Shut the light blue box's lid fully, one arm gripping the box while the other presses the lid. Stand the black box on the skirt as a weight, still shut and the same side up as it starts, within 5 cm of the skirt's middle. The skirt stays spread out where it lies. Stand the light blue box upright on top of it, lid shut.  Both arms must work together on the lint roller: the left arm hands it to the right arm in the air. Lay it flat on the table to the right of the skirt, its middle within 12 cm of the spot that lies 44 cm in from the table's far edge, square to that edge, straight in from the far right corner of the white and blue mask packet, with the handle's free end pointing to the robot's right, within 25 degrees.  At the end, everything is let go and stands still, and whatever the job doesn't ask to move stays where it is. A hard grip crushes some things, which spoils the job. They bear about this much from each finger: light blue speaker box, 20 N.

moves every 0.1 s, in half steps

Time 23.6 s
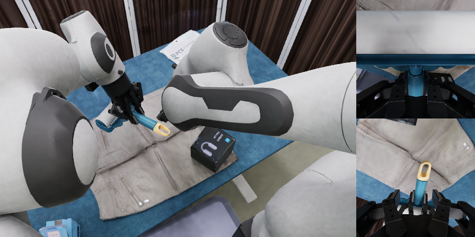C556 R489663366461591516463501407055e580563272 L468682372536591479549501587024e450568280

R481526500e472490520 L501496505501470498490
R486524501 L501496505501472498490
R490520506 L500498504503478499490
R495514509 L499500502503482499490
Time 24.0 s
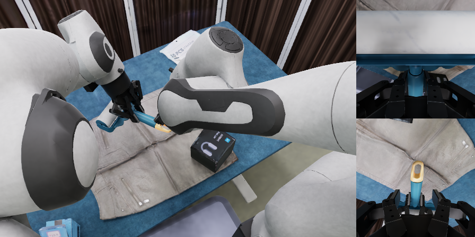C556 R487665365461591516463500407055e579562274 L468681373538591481543501590024e450568280

R498512508 L500502500503484499490
R496510507 L500504500501486498490
R496508507 L498504499501486498490
R496508507 L500504500501486498490
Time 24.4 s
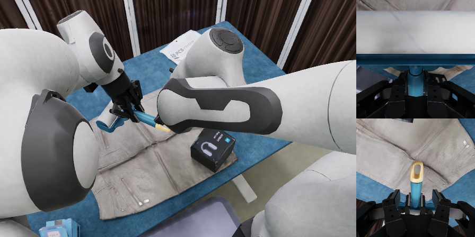C556 R487666366461591516463500407055e578562274 L468681374538591482540501591024e450567279

R497506505 L498504499503490499490
R496502502 L499502497503494499490
R496498502
R497498501
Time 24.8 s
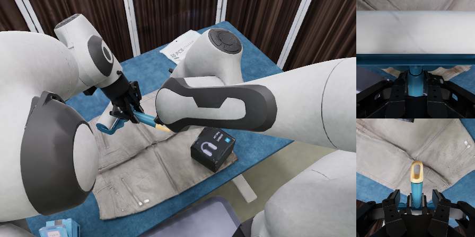C556 R487667366461591516463500407055e577562275 L468682373539591485537500593024e451567278

hold
hold
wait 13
R496510500
R492520502
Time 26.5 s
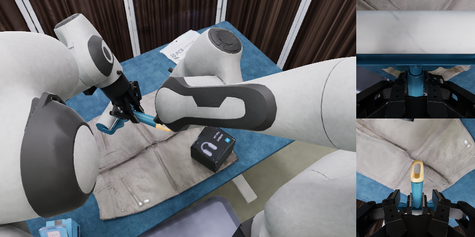C556 R486667366461591516463500407055e576562276 L468682373539591485537500593024e451566278

R484540504
R478554506
R477552503
R476550502
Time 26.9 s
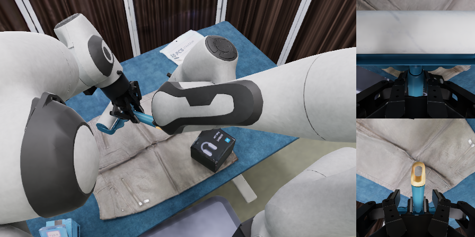C556 R485673367461590516463500407055e573560281 L468682373539591485537500593024e451567278

R475542504
R475532504
R474526505
R476516505
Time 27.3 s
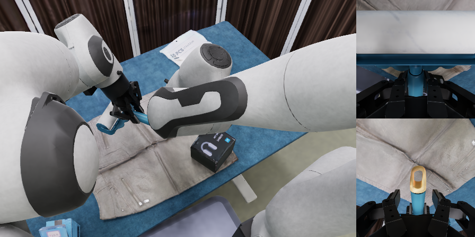C556 R484678368461591516463500407055e570559287 L468682373539591485537500593024e451567278

R477514503
R477514503
R479514504
R479514504
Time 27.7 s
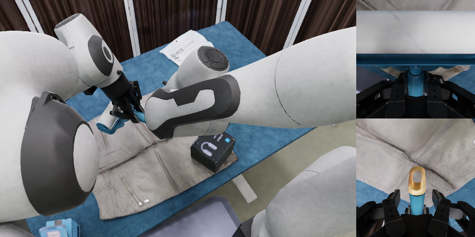C556 R483680368461591516463500407055e568559289 L468682373539591485537499593024e451567278

R479514504
R481510505
R482506503
R485502502
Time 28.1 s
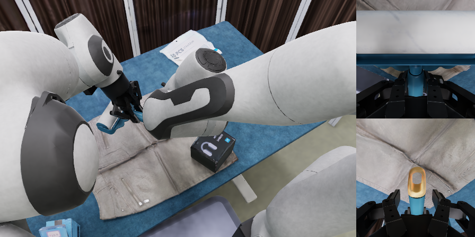C556 R482681368461591516463500407055e566558291 L468682373539591485537499593024e451567278

R485500502
R487500502
R487500502
R487500502499500502460
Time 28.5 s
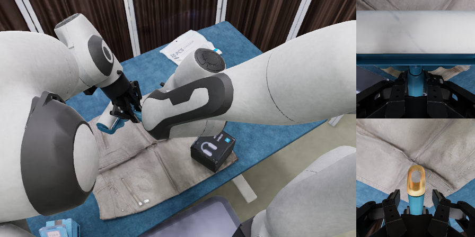C556 R481681368461591516463500407055e566558292 L468682373539591485537499593024e451567278

R492502502500500500460
R496502502500500500460
R501500503500500500461
R501500498498500499472
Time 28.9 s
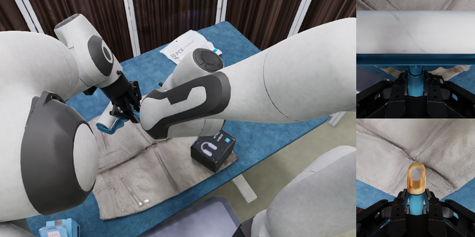C556 R480681368461591516463500407028e565558293 L468682373539591485537499593024e451567278

R501500498498500499472
R501500498498500499472
hold
hold
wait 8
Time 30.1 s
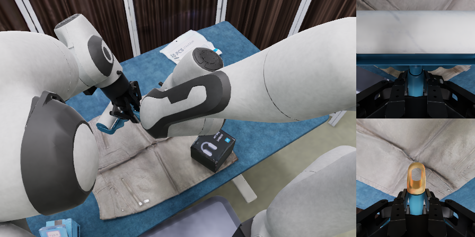C556 R480681368461591515463500407028e565558293 L468682373539591485537499593024e451567278

hold
hold
hold
L500496500500500500528
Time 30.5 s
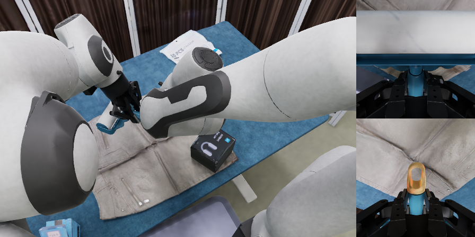C556 R480681368461591515463500407028e565558293 L468682373539591485537500593024e451567278

L500494500500500500528
L491476504500500500528
L484458504497500501520
R500494507 L469438505497498501508
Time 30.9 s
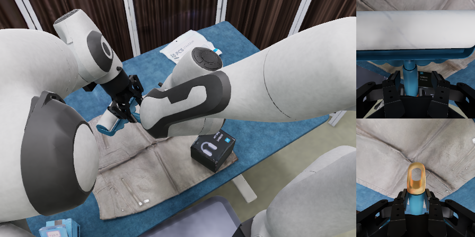C556 R480682367461591513463498407028e565558293 L469678375540590485538499592052e451567278

R500494507 L457422505
R500494507 L453430500
R524496514 L455430497500500504500
R549500520 L460432493502504504500
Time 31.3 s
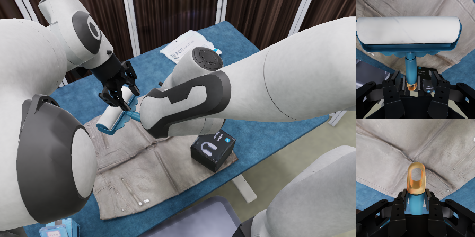C556 R481682368461591514463499407028e566558293 L465667377541590486538498593052e451565275

R576504529503498502490 L477458484506514506500
R596506534503494502490 L490482478510522506500
R604502536503494502490 L499506471515530506500
R575496519501494503490 L500518469512524507500
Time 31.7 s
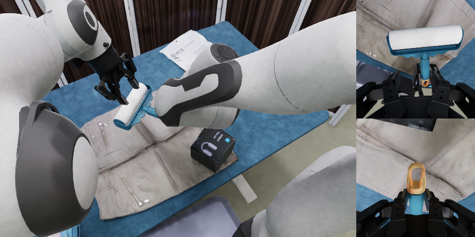C556 R493684375463592516463501407028e568558294 L465661377540591487546492588052e452564272

R568496519500488504490 L503526467514524508500
R566496523499482506490 L509530466516526507500
R574500532499476506490 L513530463520530510500
R559500526499482506490 L508526467516522507500
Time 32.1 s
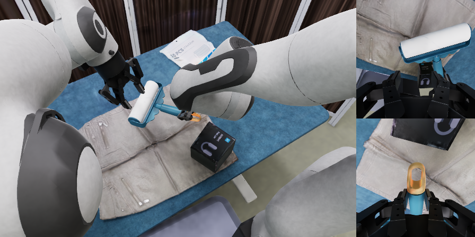C556 R503685380463592513469501405028e570558294 L468663375538592489557487581052e454563270

R559500530500482507490 L509524466516522507500
R556500535500478507490 L512524465519524507500
R562502541499474506490 L515526463522528506500
R547500535499480506490 L510522467518520506500
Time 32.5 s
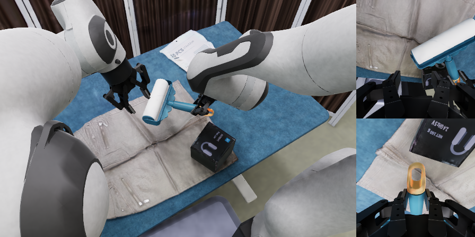C556 R513686385460591510476501403028e572558296 L472665372534594492567482572052e456562266

R552506542500480504490 L515522467517522503500
R556512547499478502490 L517522468519524504500
R564518552499474502490 L520524466521526503500
R551516544497478501490 L514522469517520503500
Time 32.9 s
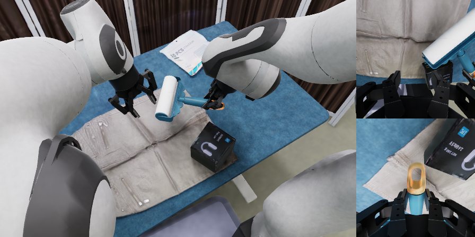C556 R522687391459591507484501401028e572558299 L476667370533594495575477562052e458561263

R553516548499478502490 L515522467517520503500
R555518549499476502490 L515520467520522502500
R563518554498472503490 L519522467522526502500
R551514544498478503490 L514520469518520501500
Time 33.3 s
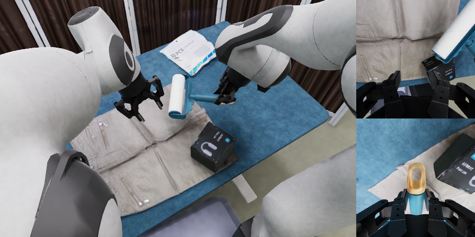C556 R530688396459591504492501400028e571558305 L479669368532595498581473552052e460560260

R556516547498478503490 L515520467519522504500
R558516551499476502490 L515520467519524504500
R563518554499472502490 L518522466521528503500
R549514543498478503490 L511520469517520503500
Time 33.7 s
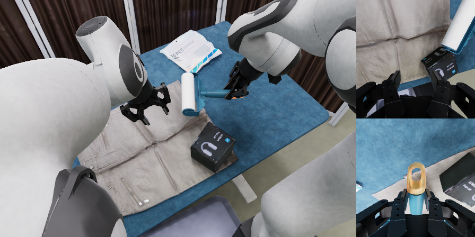C556 R541690404459591500501501400028e570559313 L484671365532595502588469537052e462559257

R554516546498478503490 L512520468519520504500
R557516548498476503490 L514520469519522507500
R567516556498472503490 L518522466522526506500
R552512545500478504490 L512518468518520506500
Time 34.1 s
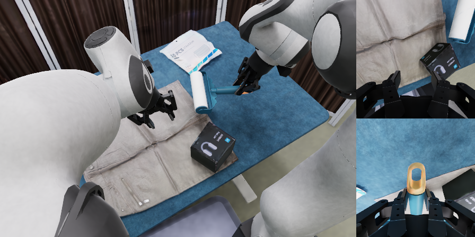C556 R550692410459591496509500400028e569561320 L488673363531595506592468524052e463559254

R555514549500476504490 L512518468516522507500
R556516550501474503490 L510518467517524510500
R565516555498472503490 L515520467519528511500
R551512544498478503490 L510518471515520509500
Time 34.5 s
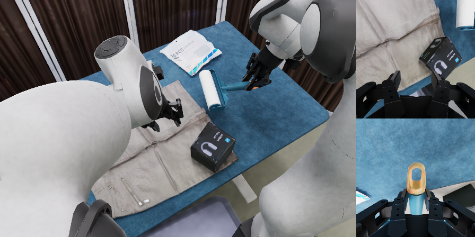C556 R559694417460591492518500402028e568564328 L492675360529595509595470510052e464559252

R555514549500478504490 L512518468515522509500
R558516551500474504490 L512518468518524508500
R565514555500472504490 L515520467520528510500
R551510544500476504490 L508516470515520509500
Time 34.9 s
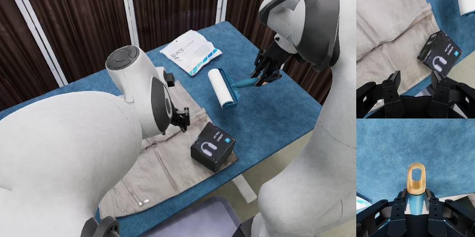C556 R568696423461591489526499403028e568568337 L496678358527595512596473497052e465559250

R555514549500476504490 L509516468515522509500
R558514551500474504490 L509516468517524510500
R566516558500472504490 L512518468520528510500
R551512547500476504490 L506516471515520509500
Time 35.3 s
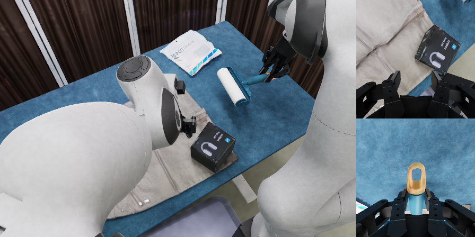C556 R578698429462591485534499406028e569573345 L500679355526595516596477483052e466559248

R546532544500478504490 L510518467517524510500
R541550541500478504490 L516520465521530512500
R530548532501480505490 L514518469519528511500
R518564525500484507490 L520522463522534513500
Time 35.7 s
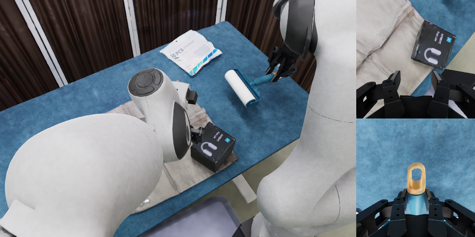C556 R585704434465592482540498408028e571579353 L504682353524595519593483468052e467559247

R503572518500488507490 L521522461524536514500
R492556514502490508490 L512518468521530512500
R486556515504492509490 L513520466519528511500
R484548519506494510490 L511518469519528511500
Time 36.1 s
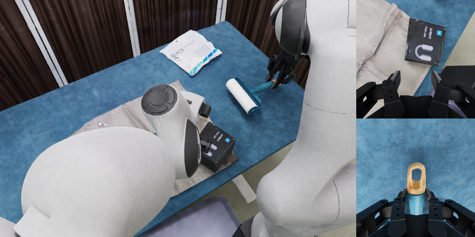C556 R587714434466592479542495410028e571584358 L510684349523594524588491453052e468559246

R483544520507494511490 L509518473519528511500
R483532520507496511490 L503516476515522509500
R483522520507496511490 L499522483510514506500
R483514520507498511490 L497526489509510505500
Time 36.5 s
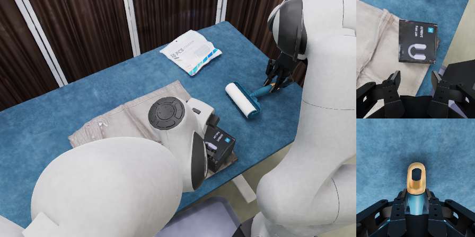C556 R587719434466591478544494410028e571587361 L513685347523593528582497443052e468559246

R483510520510498511490 L496530495507508504500
R483512520508498510490 L498534496505506503500
R482512519508498510490 L498534496502506504500
R483514518508498510490 L497538498
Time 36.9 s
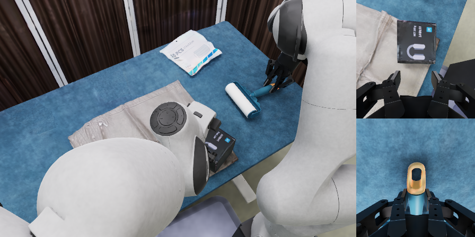C556 R587719434466591478544494410028e571588361 L513687346523593530581499441052e469559247

R484518519508498510490 L497538501
R484520519508498510490 L495538504
R484518519508500510490 L495534504
R484514519508500510490 L495528504
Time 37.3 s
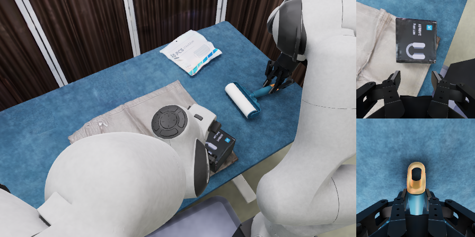C556 R587721434466591478544495410028e571588361 L513689346523593530581499441052e469559250

R484512519508498510490 L495522504
R486508520508498510490 L495518504
R486508520508498510490 L495516504
R486506515507498509490 L495516504
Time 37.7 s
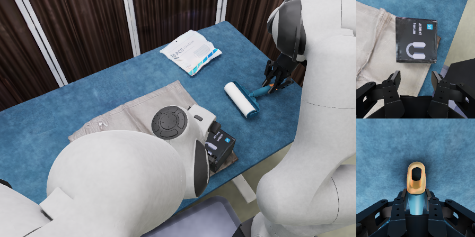C556 R586721435464591480544497410028e571589362 L513690346522593530581499441052e469559251

R488504512503500507524 L496516502
R492504505502500504524 L497514501
R495504501501500503524 L497508501
R497504498499498502518
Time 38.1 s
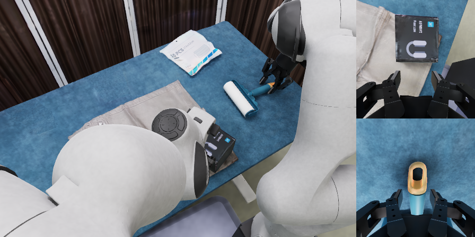C556 R585722436462591481544500410047e572589362 L513692346522593530580500440052e469560253

R501502498500500500505
L501494503
R503494499 L499494502
R503494499 L499496502
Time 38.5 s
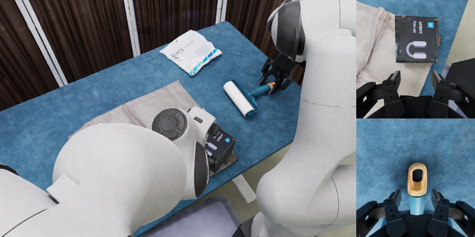C556 R585723436462591481544500410052e572590363 L513692347522593530580500440052e469560254

R501494498
R499494497
R499496497
R499496497
R499496497
R499496497
R499496497
R499496497
R498496496
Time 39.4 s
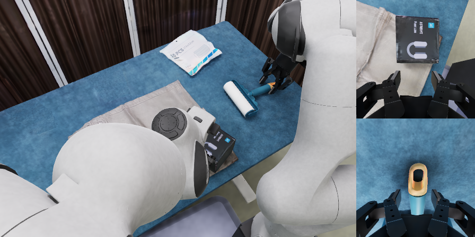C556 R585722437462591481544500410052e572590363 L513692347522593530580500440052e469560254

R498498496
R499500495
R499500495
R499500495
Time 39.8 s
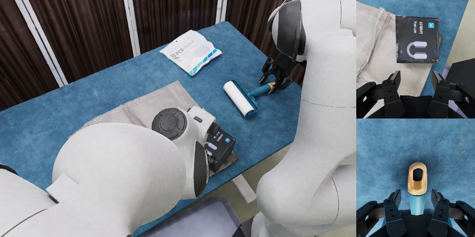C556 R585722436462591481544500410052e572590363 L513692347522593530580500440052e469560254

hold
hold
hold
hold
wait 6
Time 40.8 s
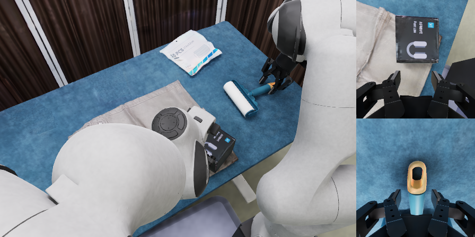C556 R585722436462591481544500410052e572589362 L513692347522593530580500440052e469560254

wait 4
R507486504
R515472506
R517442503498498499500
R516418496498496499500
R494418471498490499500
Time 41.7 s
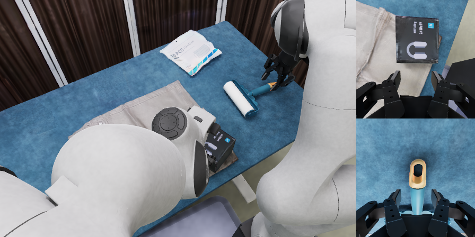C556 R586717437462591483544501410052e572587361 L513692347522593530580500440052e469560253

R472426449498486496500
R453442426496484495500
R459464432496486495500
R459470429496486495500
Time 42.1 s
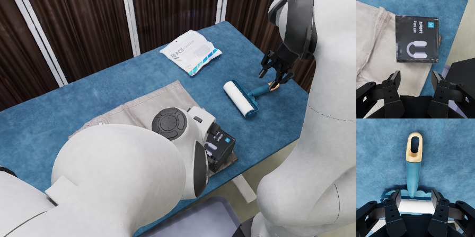C556 R580707430462591481550502414052e570578352 L513692347522593530580500440052e469560253

R461472428497486493500
R459468424500486493500
R470474440500488493500
R466468440500488493500
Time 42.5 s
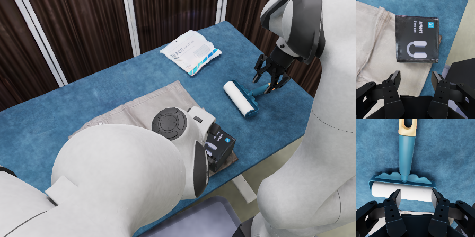C556 R573704421464591478556502417052e568573345 L513692347522593530580500440052e469560253

R462466435500488493500
R456462430500486493500
R466470443500490493500
R463468441501488494500
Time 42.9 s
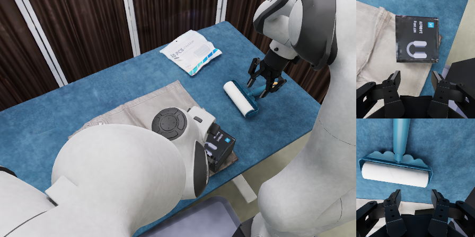C556 R566700413467591476561502420052e568568336 L513692347522593530580500440052e469560253

R461466440501488494500
R455464431501486494500
R466470447500490493500
R464466444501488494500
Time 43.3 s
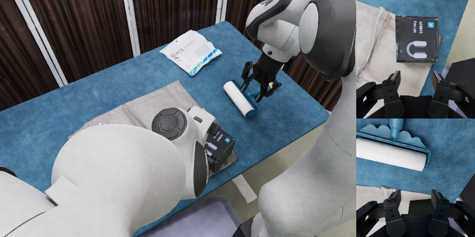C556 R559696405468591475565502424052e568564328 L513692347522593530580500440052e469560253

R462466443501488494500
R455462434501486494500
R468470448501490494500
R464468446502490492500
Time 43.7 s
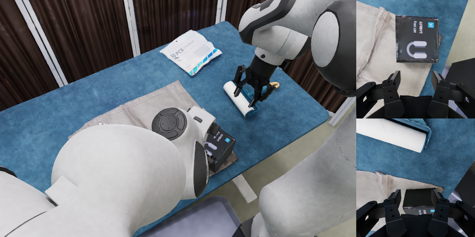C556 R552692396470591473570502428052e569561319 L513692347522593530580500440052e469560253

R466468447502488492500
R468468448502488492500
R469470451502490492500
R482476464501492494500
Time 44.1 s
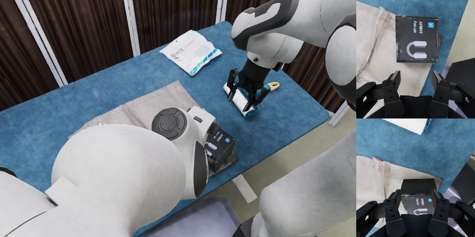C556 R546689389472592472574502432052e570559312 L513692347522593530580500440052e469560253

R488488470501494494500
R494496475500496493500
R494502478500496493500
R494504483501496491500
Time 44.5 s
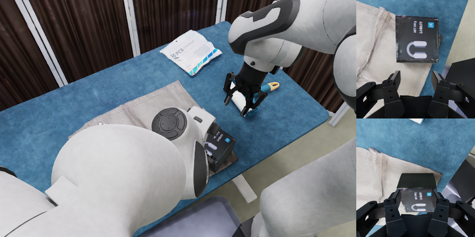C556 R543688385472592471575502434052e571559308 L513692347522593530580500440052e469560253

R494504487502498492500
R498500492502498492500
R500502496501498494500
R502506497501500494500
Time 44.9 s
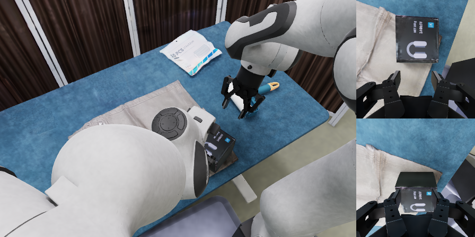C556 R542690383473592471576501435052e571559308 L513692347522593530580500440052e469560253

R503508499501500494500
R503506499501500494500
hold
R502500504
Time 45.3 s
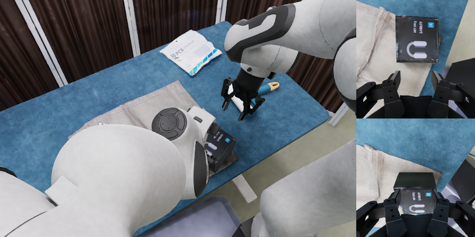C556 R542691382474592471576501435052e571559308 L513692347522593530580500440052e469560253

R501498505
R501498505
R503498507
R504498505
